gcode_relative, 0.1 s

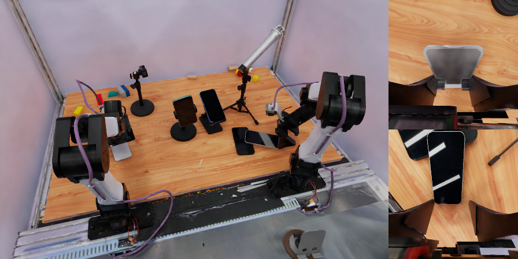R 205 -338 29, 26 50 -82, 90 -43 3, 85. L 314 299 51, 66 14 -74, 21 -98 0, 66. Camera -403 163 779, 69 -16 -70, -23 -97 0

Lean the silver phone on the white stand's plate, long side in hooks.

T1 G91 G1 X0.6 Y1.8 Z2.0 A0.0 B0.0 C0.0 S85.6
T2 G91 G1 X0.0 Y0.0 Z0.0 A0.0 B0.0 C0.0 S25.8
